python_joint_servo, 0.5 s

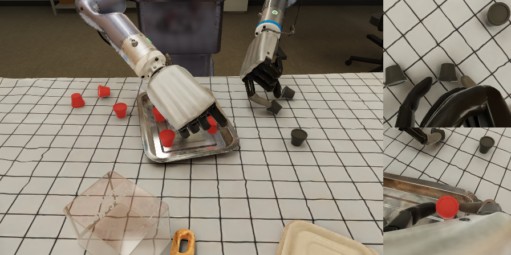R joints 69 -107 15 -53 -68 25 15, 446 76 47, -33 64 -70, 89 46 0, 29, tips 1 96 117, -10 124 143, -23 81 103, -33 82 79, -50 83 72. L joints -28 -94 -2 -101 61 65 107, 338 219 33, 19 24 -95, 77 -64 0, 39, tips 17 90 122, 37 122 141, 35 78 87, 45 82 71, 57 85 57. Camera 863 31 362, -79 1 -62, 0 100 1
right.servo_j([1.213, -1.860, 0.268, -0.925, -1.184, 0.437, 0.256])
right.gripper.move(0.029)
right.move_thumb(0.001, 0.096, 0.117)
right.move_index(-0.010, 0.124, 0.143)
right.move_middle(-0.023, 0.081, 0.103)
right.move_ring(-0.033, 0.082, 0.079)
right.move_little(-0.050, 0.083, 0.072)
left.servo_j([-0.480, -1.644, -0.042, -1.766, 1.073, 1.142, 1.874])
left.gripper.move(0.039)
left.move_thumb(0.017, 0.090, 0.122)
left.move_index(0.037, 0.122, 0.141)
left.move_middle(0.035, 0.078, 0.087)
left.move_ring(0.045, 0.082, 0.071)
left.move_little(0.057, 0.085, 0.057)

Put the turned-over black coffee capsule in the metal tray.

right.servo_j([1.206, -1.938, 0.244, -0.805, -1.312, 0.449, 0.378])
right.gripper.move(0.040)
left.servo_j([-0.472, -1.704, -0.040, -1.673, 1.087, 1.137, 1.831])
left.gripper.move(0.010)
left.move_thumb(0.016, 0.093, 0.117)
left.move_index(0.037, 0.118, 0.140)
